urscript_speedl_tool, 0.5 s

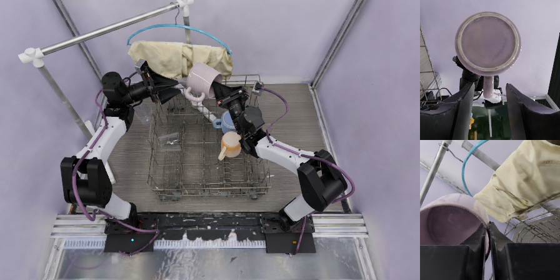R 20 605 574, -32 -30 90, 40 82 42, 6. L -122 577 540, 91 -7 41, -5 -100 -5, 43. Camera 970, -1 87 50, 100 1 0

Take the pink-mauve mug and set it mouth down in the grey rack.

speedl(in_tool([0.000, 0.000, 0.000, 0.00, 0.00, 0.00]), a=5) # right
rq_move(255) # right
speedl(in_tool([-0.036, -0.004, 0.053, 0.05, -0.07, 0.01]), a=5) # left
rq_move(129) # left
